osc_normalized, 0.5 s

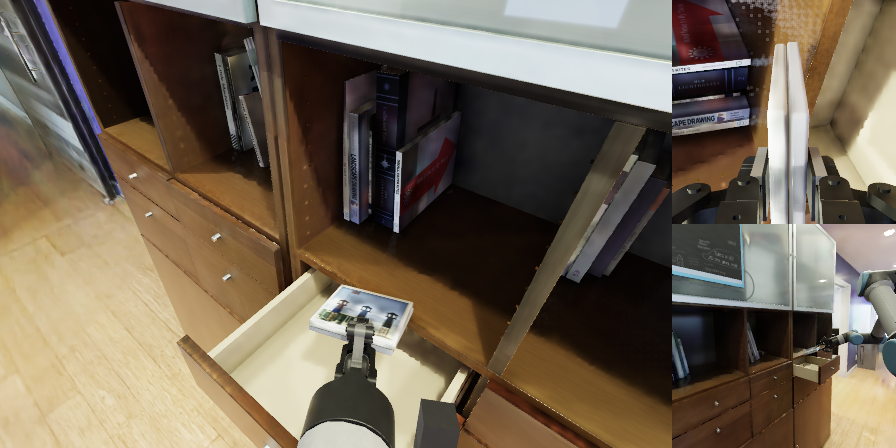R 662 -381 56, 79 47 -39, -33 -20 -92, 18. Camera 458 -510 430, 59 49 -64, 64 -77 0

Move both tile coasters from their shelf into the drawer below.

[-0.042, 0.099, -0.091, 0.015, 0.067, 0.513, 0.99]
